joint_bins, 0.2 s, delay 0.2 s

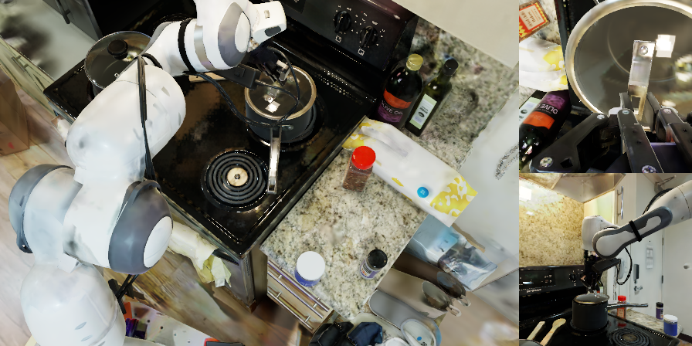R joints 13 18 -11 -94 -22 122 27, 704 -32 167, 22 -35 -91, 26 92 -29, 18. Camera 77 -267 1003, 40 19 -89, 40 -92 -1

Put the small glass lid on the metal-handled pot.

129 128 127 128 128 128 128 0
